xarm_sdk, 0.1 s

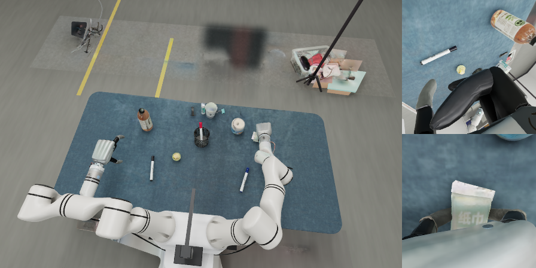R 572 -336 28, -1 0 -100, 100 -1 -1, 42, tips 4 95 124, -7 134 144, -16 85 90, -29 92 71, -48 91 67. L 331 374 224, 43 -49 -75, 87 1 49, 103, tips 3 70 139, 11 162 138, 21 84 89, 45 91 98, 52 87 60. Camera -99 -32 1259, 47 3 -88, 10 -100 2
right.set_servo_cartesian([572.4, -336.0, 27.9, -179.7, 0.1, 89.7])
right.set_gripper_position(337)
right.move_thumb(4.4, 95.4, 124.2)
right.move_index(-7.3, 133.6, 143.9)
right.move_middle(-15.6, 84.9, 90.5)
right.move_ring(-28.9, 92.2, 70.7)
right.move_little(-47.9, 90.7, 66.5)
left.set_servo_cartesian([330.9, 374.0, 223.7, 146.8, 25.7, 74.6])
left.set_gripper_position(849)
left.move_thumb(2.6, 70.1, 139.0)
left.move_index(11.1, 162.0, 137.7)
left.move_middle(21.4, 84.2, 88.6)
left.move_ring(45.4, 90.7, 98.0)
left.move_little(52.1, 87.3, 60.4)

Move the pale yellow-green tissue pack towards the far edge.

right.set_servo_cartesian([573.6, -337.5, 21.2, -179.7, 0.5, 90.2])
right.set_gripper_position(261)
right.move_thumb(4.3, 95.3, 124.3)
left.set_gripper_position(850)
left.move_index(11.0, 162.1, 137.6)
